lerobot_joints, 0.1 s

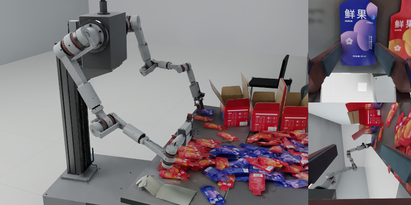R joints 123 -83 -61 -44 76 105 -16, 595 -210 180, 18 98 1, 2 0 -100, 78. L joints -97 -62 128 -110 -16 81 -34, 570 373 18, 33 -5 -94, -14 -99 0, 60. Torso joints 601. Base. Camera 780 -1810 868, -22 91 -34, 97 24 0
{"right_j1.pos": 122.5, "right_j2.pos": -83.4, "right_j3.pos": -61.1, "right_j4.pos": -43.6, "right_j5.pos": 76.3, "right_j6.pos": 104.7, "right_j7.pos": -15.9, "right_grip.pos": 100, "left_j1.pos": -96.9, "left_j2.pos": -61.7, "left_j3.pos": 127.6, "left_j4.pos": -109.9, "left_j5.pos": -15.9, "left_j6.pos": 80.6, "left_j7.pos": -34.4, "left_grip.pos": 77, "t1.pos": 601.0, "forward.pos": 0.0, "left.pos": 0.0, "turn_left.pos": 0.0}

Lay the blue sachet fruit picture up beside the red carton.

{"right_j1.pos": 122.5, "right_j2.pos": -83.4, "right_j3.pos": -61.1, "right_j4.pos": -43.6, "right_j5.pos": 76.3, "right_j6.pos": 104.7, "right_j7.pos": -15.9, "right_grip.pos": 100, "left_j1.pos": -96.4, "left_j2.pos": -61.7, "left_j3.pos": 127.6, "left_j4.pos": -109.6, "left_j5.pos": -15.2, "left_j6.pos": 79.6, "left_j7.pos": -34.3, "left_grip.pos": 93, "t1.pos": 601.0, "forward.pos": 0.0, "left.pos": 0.0, "turn_left.pos": 0.0}
